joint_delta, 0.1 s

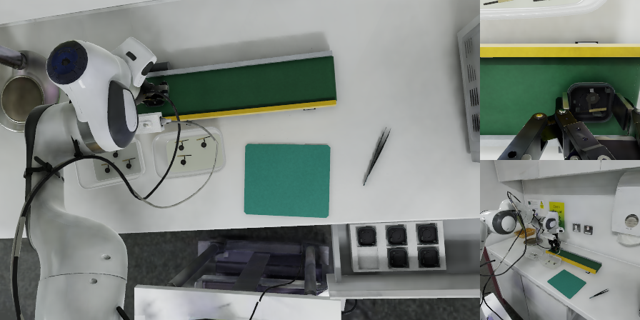R joints 14 32 -3 -85 3 118 6, 687 145 53, 0 0 -100, -8 100 0, 50. Camera 549 -210 917, -1 17 -99, 0 -99 -17

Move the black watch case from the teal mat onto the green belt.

R501498499495498503499459
